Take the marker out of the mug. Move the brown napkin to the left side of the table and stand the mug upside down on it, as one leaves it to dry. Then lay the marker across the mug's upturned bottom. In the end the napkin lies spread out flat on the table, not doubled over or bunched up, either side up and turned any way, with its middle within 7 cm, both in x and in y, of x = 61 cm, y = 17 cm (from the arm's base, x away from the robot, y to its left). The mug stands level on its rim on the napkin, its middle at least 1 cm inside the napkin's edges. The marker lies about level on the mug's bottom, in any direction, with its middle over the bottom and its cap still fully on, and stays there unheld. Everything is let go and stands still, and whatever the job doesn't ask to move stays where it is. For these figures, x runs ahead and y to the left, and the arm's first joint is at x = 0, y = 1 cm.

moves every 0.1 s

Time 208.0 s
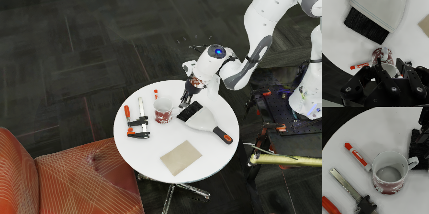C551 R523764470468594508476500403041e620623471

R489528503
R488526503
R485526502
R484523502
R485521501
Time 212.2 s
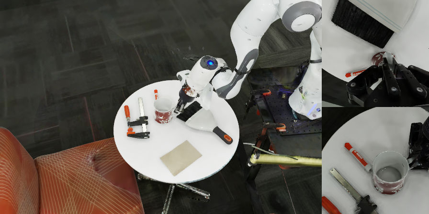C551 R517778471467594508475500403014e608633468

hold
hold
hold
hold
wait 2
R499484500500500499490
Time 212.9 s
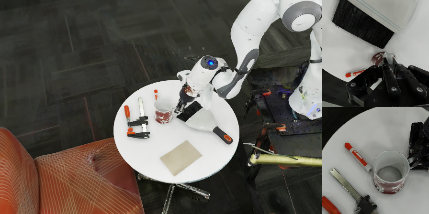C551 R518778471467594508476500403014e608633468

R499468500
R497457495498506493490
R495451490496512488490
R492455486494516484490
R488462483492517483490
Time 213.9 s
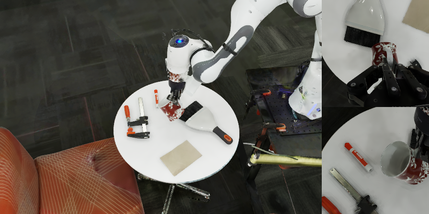C551 R517758467503600501446503416014e614627476

R475498479484520483490
R475498480483520484490
R475498479482521484490
R475497479481521485490
R475496479481522485490
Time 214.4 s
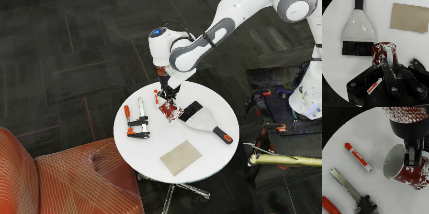C551 R513757465520596482429502429014e606636480

R476496480480522485490
R476496480479521486490
R477496481478521487490
R477495482477521488490
R479495483477521488490
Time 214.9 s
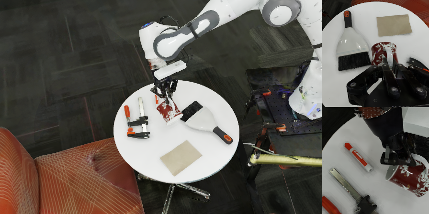C551 R509756464526588461416501446014e600644487

R480494484476521489490
R481494485476521490490
R482493485475521491490
R483492486475521491490
R484492487474521492490
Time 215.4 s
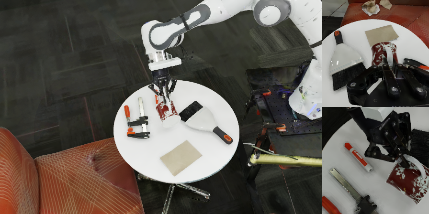C551 R506756465522573435406500467014e598652495

R485492488474521493490
R487493488474521494490
R490496489474520495490
R492499489473520496490
R493509489475519498490
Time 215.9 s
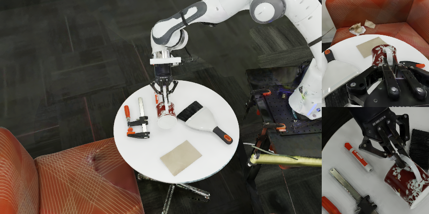C551 R505757466507550414400501492014e599657505

R493519490476518500490
R492523490482513501490
R490522489487509501490
R487511489492506501490
R485501489494505501490
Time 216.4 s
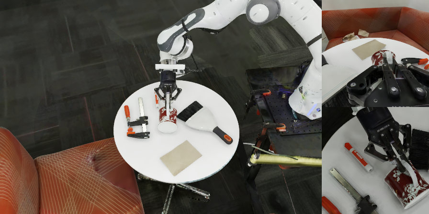C551 R507767465498538408400501503014e599663511

R483493490494504501490
R484493492495504501490
R485496493495504501490
R485498493495504501490
R487502494496503501490
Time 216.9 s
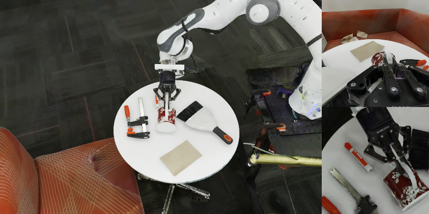C551 R506766465497537407400501504014e599664511

R489505494496502501490
R490505494497502501520
R490504494497502501520
R491504494497502500520
R491504495497502500512
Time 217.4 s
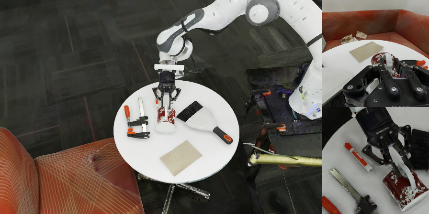C551 R505766464496536407400500505032e599664511

R492505496497502500500
R492505496497502500500
R494505496
R496504497
R497502498
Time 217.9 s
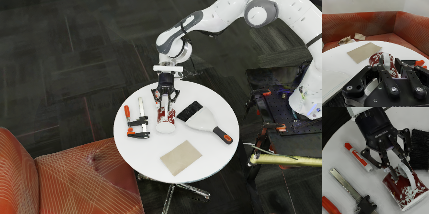C551 R503768463494534406400501507034e598667511

hold
hold
R501498500
R502494500507499499500
R503490500513499499500
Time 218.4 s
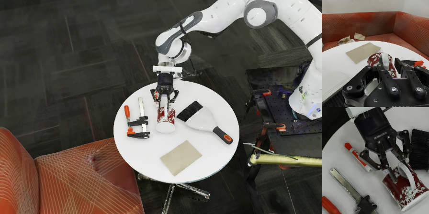C551 R502767463494534406400500507034e597666510

R503491500521499498500
R506493500528499496500
R511496501532499495500
R515497502534500494500
R517499505534500494500
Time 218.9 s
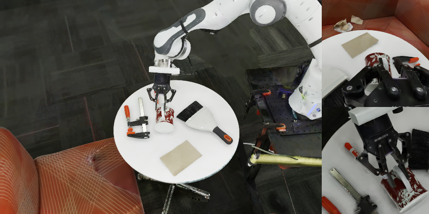C551 R498766461494556417400498506034e598656501

R518500507534501494500
R518501508534501495500
R517501509534501495500
R517500509533501495500
R516500510533502496500
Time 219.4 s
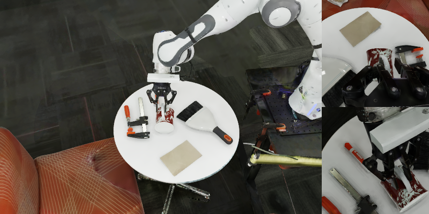C551 R499767460497583444400500504034e600645486

R514499510532502497500
R513499510532502497500
R513499510531502498500
R511499510531502498500
R510499510531502498500
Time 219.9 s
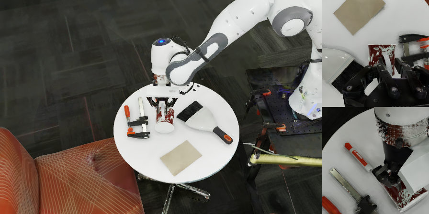C551 R501768460501598482400502505034e602641469

R509499510531501499500
R507499509530501499500
R506501509530501499500
R505503509530501498500
R503504510530501498500
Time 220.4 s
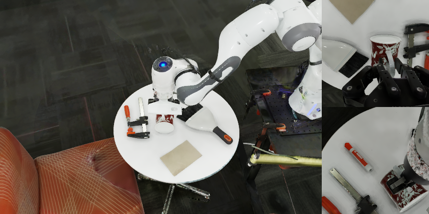C551 R503768459502598519400501505034e605642454

R500504509530501498500
R497503509531501499500
R496502509531501499500
R495502509531501499500
R494501509531500499500
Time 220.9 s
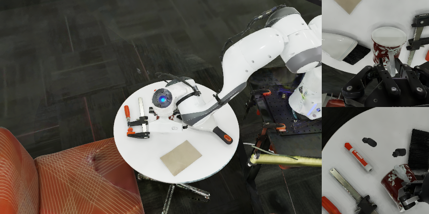C551 R505768459505586552400502506034e605651440

R493501509532500499500
R492500510523500500500
R491501510515500501500
R492499512508500501500
R493496514505500500500
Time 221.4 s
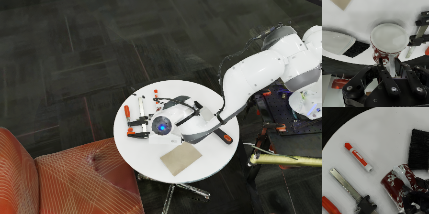C551 R504770458504573568400501506034e605662432

R495495514504501500500
R497495512
R498498509
R499501505
R500502502
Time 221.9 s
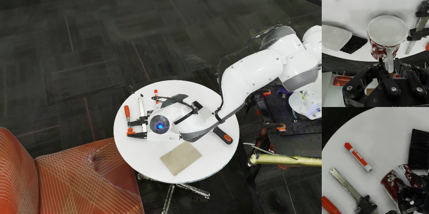C551 R503768462505570571400500506034e604663433

R501503499
R501502497
R501501497
hold
hold
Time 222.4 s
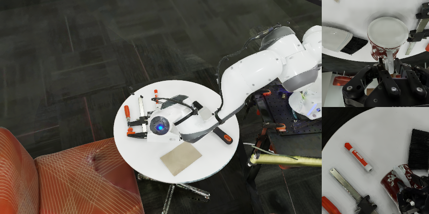C551 R503769461505570571400500506034e604663433

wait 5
R502500503
R503500505
R503500507
R504500507
R504500505
R504500504
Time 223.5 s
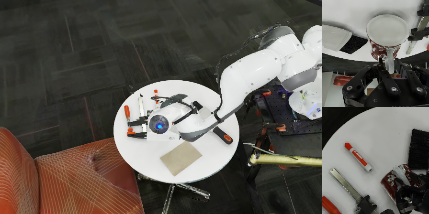C551 R503769463505570571400501507034e603663433

R504500502
R504500502
R504500502499499500465
R503499501499499500465
R502498500499499501468
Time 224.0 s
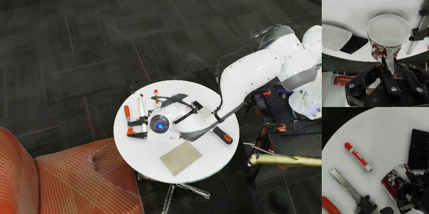C551 R503769463505570571400501507018e603663433

R502498499499499501478
R502498499499499500486
R501498499500500500486
R500498500500500500486
R499498500
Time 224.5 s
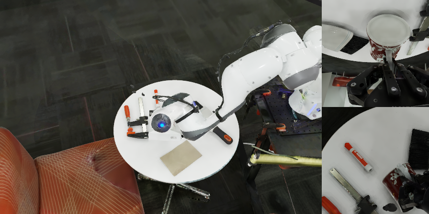C551 R504769463505571570400501506013e604660433

R499498500
R499498501
R499498501
R499481500
R499465500499500500490
R504458495491499500490
R510458492483498500490
R516471489476497499490
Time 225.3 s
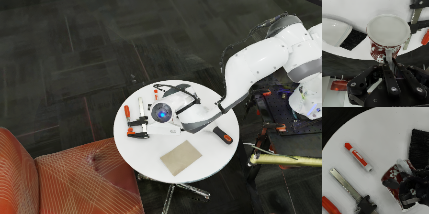C551 R502759462502576565400498505013e607653436

R519486486471497499490
R521499484468496498490
R520506482468496499490
R519509481468496499490
R517509480468496499490
